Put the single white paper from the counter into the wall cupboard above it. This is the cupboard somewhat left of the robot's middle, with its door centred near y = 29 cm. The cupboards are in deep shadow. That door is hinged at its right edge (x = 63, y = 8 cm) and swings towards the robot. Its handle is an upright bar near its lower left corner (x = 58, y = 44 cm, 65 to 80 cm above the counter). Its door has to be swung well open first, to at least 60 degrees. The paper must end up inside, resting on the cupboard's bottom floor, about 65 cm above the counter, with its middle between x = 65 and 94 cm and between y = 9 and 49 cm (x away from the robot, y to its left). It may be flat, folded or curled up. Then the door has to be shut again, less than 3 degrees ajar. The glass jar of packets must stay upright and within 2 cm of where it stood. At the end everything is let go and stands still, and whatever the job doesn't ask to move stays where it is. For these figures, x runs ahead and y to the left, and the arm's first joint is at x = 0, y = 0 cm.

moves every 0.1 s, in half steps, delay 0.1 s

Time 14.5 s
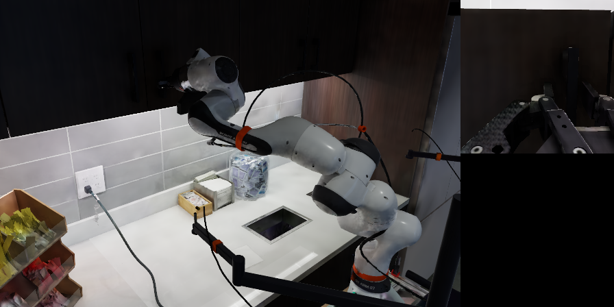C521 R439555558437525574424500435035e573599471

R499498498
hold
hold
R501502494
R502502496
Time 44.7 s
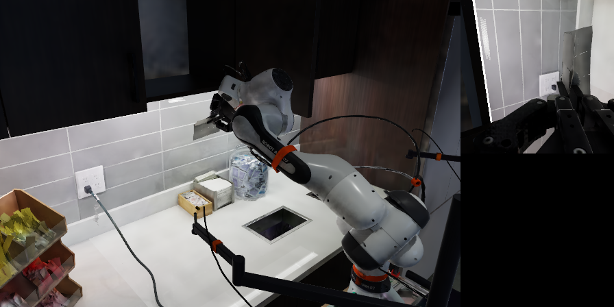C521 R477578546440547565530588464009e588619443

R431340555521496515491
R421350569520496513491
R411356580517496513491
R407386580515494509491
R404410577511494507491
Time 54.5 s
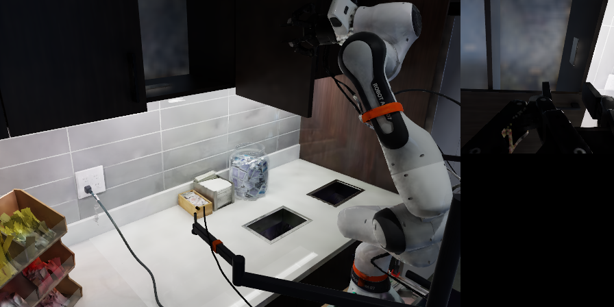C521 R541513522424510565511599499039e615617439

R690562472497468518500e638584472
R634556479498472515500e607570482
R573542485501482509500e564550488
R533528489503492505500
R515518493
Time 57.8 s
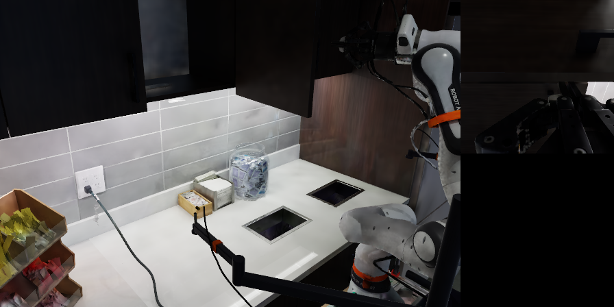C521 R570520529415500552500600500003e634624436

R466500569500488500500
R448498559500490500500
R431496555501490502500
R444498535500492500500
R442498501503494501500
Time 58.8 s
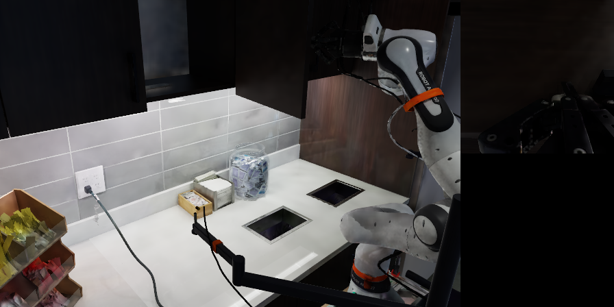C521 R550519541412499547500600502000e634614442

R424502444496506505500
R420500449497506507500
R438498459497504507500
R435498461496504505500
R432496463496504505500
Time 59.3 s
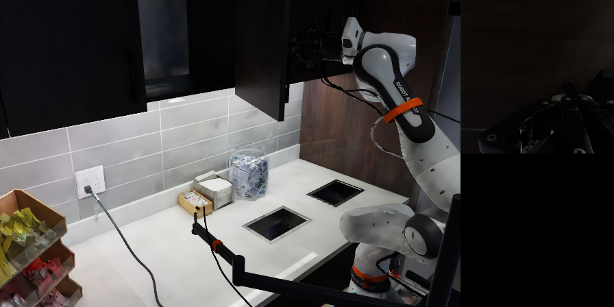C521 R534520533413497548499600503000e627616439

R420494460497506507500
R434494466497504507500
R427494470498504504500
R422492474498504504500
R411490476497504507500
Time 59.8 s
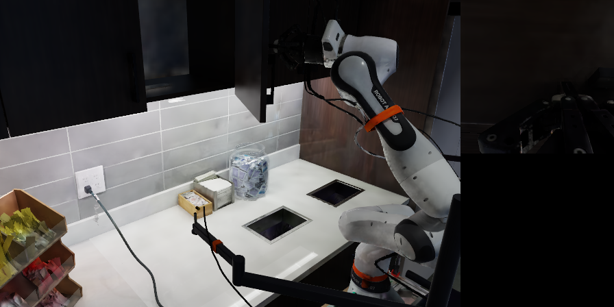C521 R521521528414496551498600504000e620617438

R425490479497504507500
R418490483496504505500
R415488485496502505500
R404486487497502507500
R420486489499502506500
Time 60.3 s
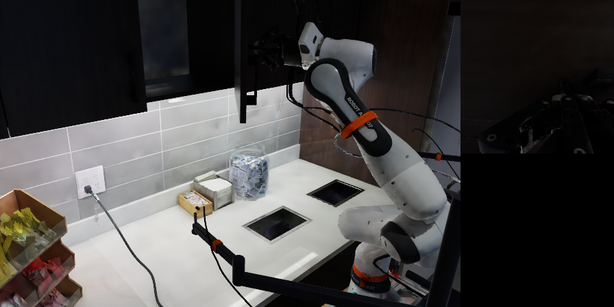C521 R506521527415494553496600505000e611616438

R415486492
R411484495
R402484495497502507500
R419484495497500507500
R415484500497502507500
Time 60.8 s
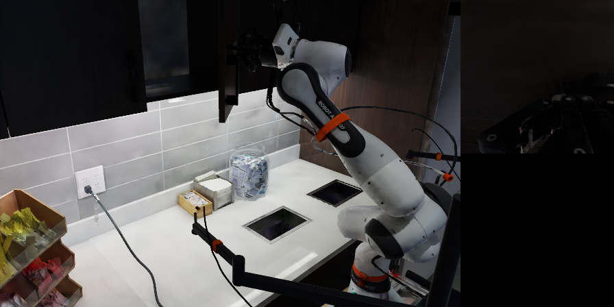C521 R491522528417493555495600506000e602614441

R411484502499500506500
R401484504499500506500
R416486501
R412486506499500506500
R409486510499500506500
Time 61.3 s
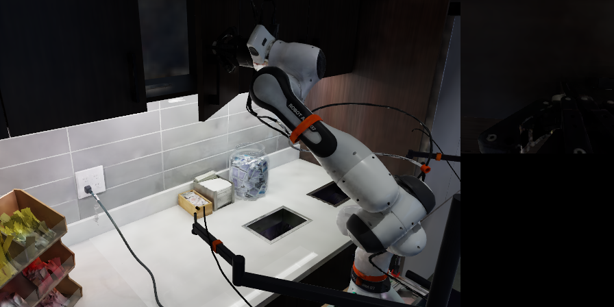C521 R477521531418492557494600506000e591612446

R401486513499500506500
R417486510
R413486515499500506500
R410486519499500506500
R402486522499500506500
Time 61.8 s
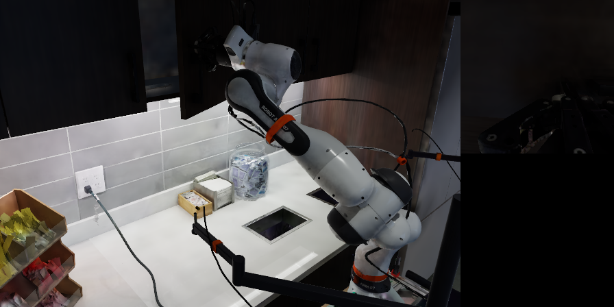C521 R464521537420490559493600507000e581610453

R415488516
R414488521
R414488526499498506500
R408488530499498506500
R421490521
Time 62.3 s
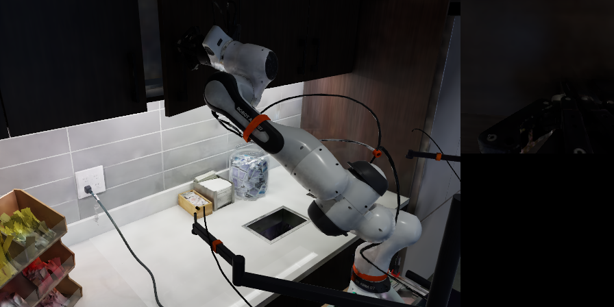C521 R452521544421489560492599508000e571610461

R425490524500498504500
R432490519
R436492515
R443494510499498503500
R448496507
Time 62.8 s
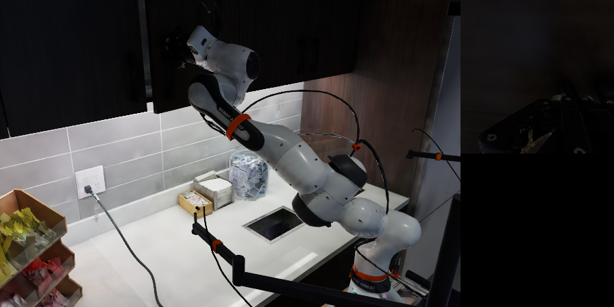C521 R441520552422487561490599509000e562610471

R454498503
R458500501
R461500499
R465502496
R467502497
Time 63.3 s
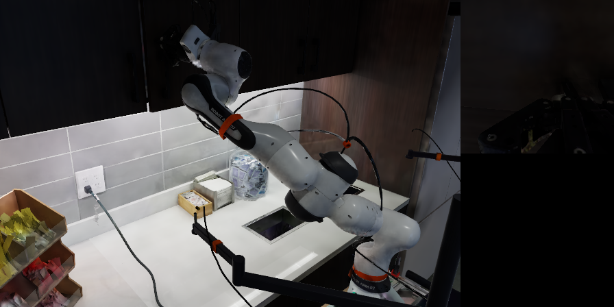C521 R437519555423486562490599510000e558610477

R467504497
R469506496
R472506494
R475508490
R476508489
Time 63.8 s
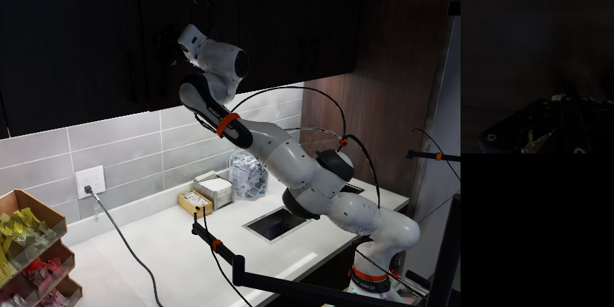C521 R436519557422485561489599510000e557610480

R478510488
R478510488
R483508492
R488506496
R496504500
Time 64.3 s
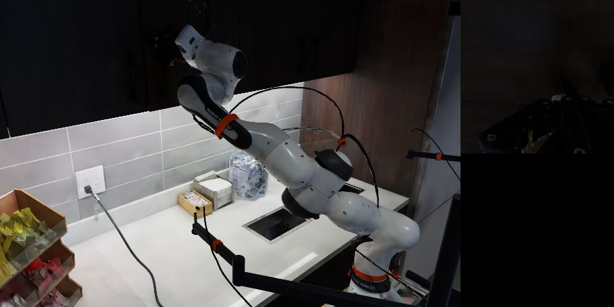C521 R433519555421486560489599509000e557610480

hold
hold
hold
R521498477500502500518
R539494454500502500518
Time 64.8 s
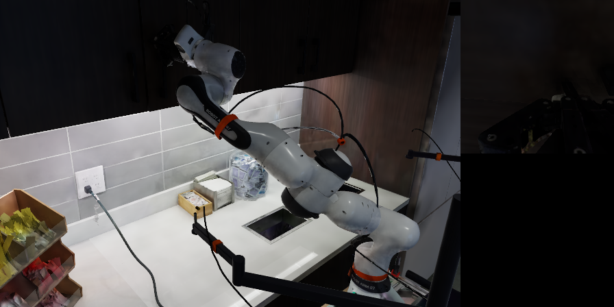C521 R433519555422486561489599509001e557609480

R543496452500502500515
R556494443499502498540
R560496448499502498535
R563496453499504498532
R552502467501506497523
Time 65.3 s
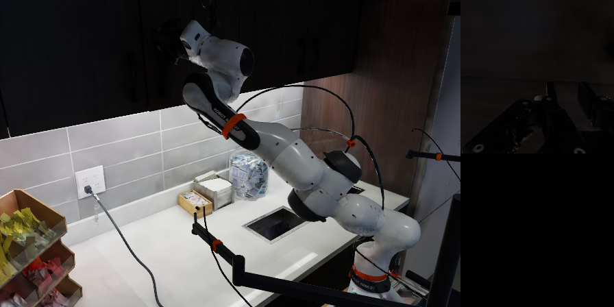C521 R439515545421485559487599508040e561608474

R547502473500506496540
R541502479502506496539
R539502480502506496535
R538502481502506496529
R535504480502506496520
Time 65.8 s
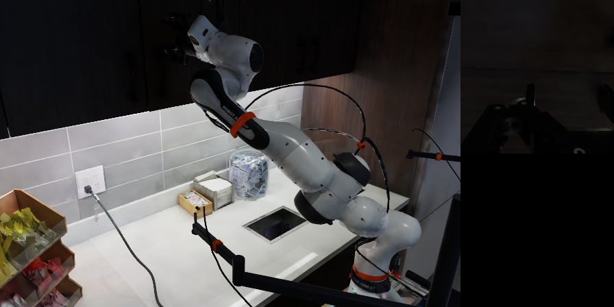C521 R444513540421486559488599507078e565608470

R533502481502506496511
R531502482502506499500
R531502482502506499500
R531504485502506499500
R527508487501506497500
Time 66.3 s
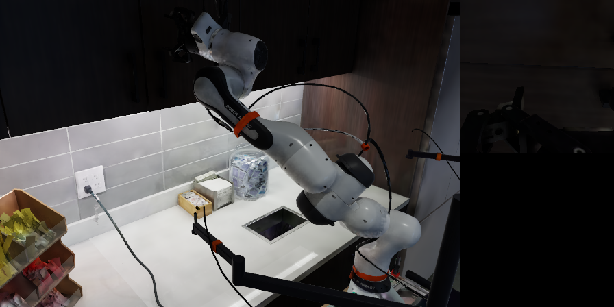C521 R446511538421485559488599508089e566608468

R525510491501506497500
R523510492
R523510495
R523510495
R522510493
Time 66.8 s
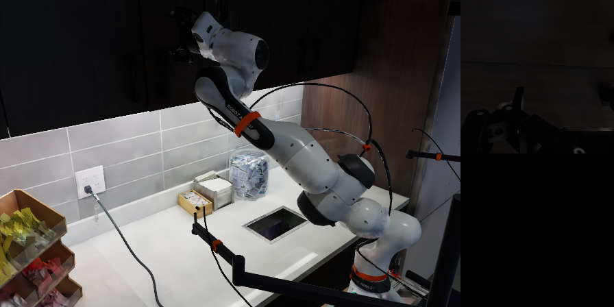C521 R447511538421486560489599508089e567608467

R517508494
R513508494
R506506498
R501504502
hold
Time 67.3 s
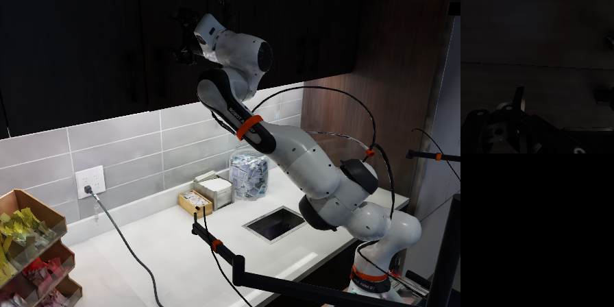C521 R449513536422486562490599509089e567610464

R497498502
R496496500
R497496499
R497496499
R497496499
R497496499
R497496499
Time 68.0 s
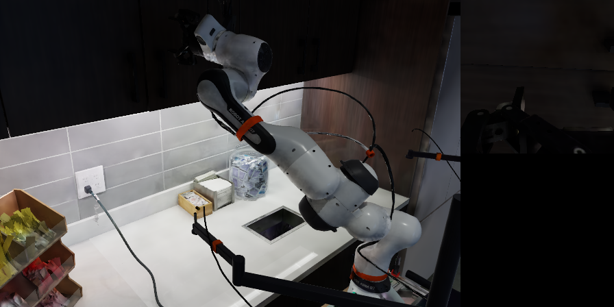C521 R449513537422486561489599508089e567610464

R497496499
R497496499
R497496499
R497496499
R497496499
R497496499
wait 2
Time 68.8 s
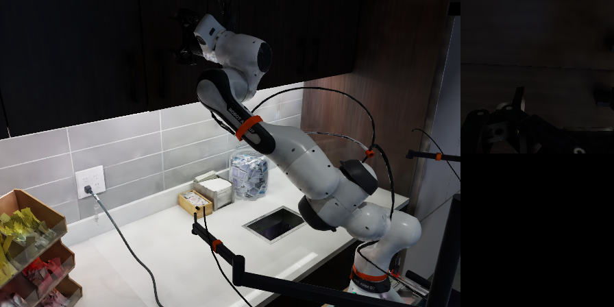C521 R449512537422486561489599509089e567610465

hold
hold
hold
hold
hold
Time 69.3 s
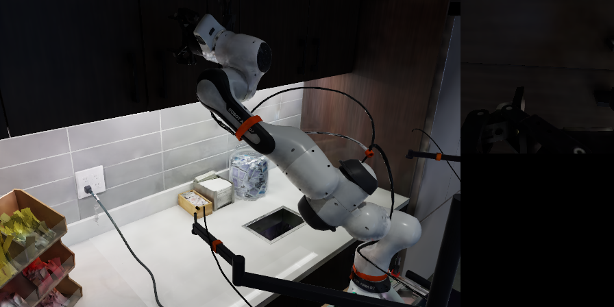C521 R449512537422486561489599509089e567610465

done
